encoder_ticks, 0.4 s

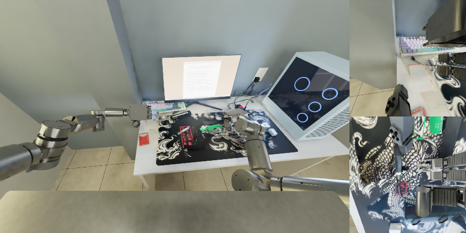R joints -68 118 -74 81 -18 -34 144, 588 -400 34, -24 -11 -96, -87 47 16, 61, tips -59 -58 142, -77 -129 143, -52 -146 140, -6 -90 64. L joints -139 -87 -157 2 -21 -75 -12, 613 196 75, 38 22 -90, 57 -82 4, 94, tips -60 62 142, -80 167 130, -58 193 128, -11 105 32. Torso joints 28. Base. Camera 57 -1 686, 69 -1 -72, 0 -100 1
1278,3392,1200,2974,1849,1660,3685,61,-59,-58,142,-77,-129,143,-52,-146,140,-6,-90,64,468,1061,257,2074,1810,1198,1913,94,-60,62,142,-80,167,130,-58,193,128,-11,105,32,28,0,0,2048

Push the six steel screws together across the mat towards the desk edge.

1283,3378,1190,2981,1882,1625,3677,61,-59,-58,142,-77,-130,143,-52,-147,140,-6,-90,64,468,1061,257,2074,1810,1198,1913,95,-60,63,141,-79,166,130,-58,193,128,-11,105,32,28,0,0,2048
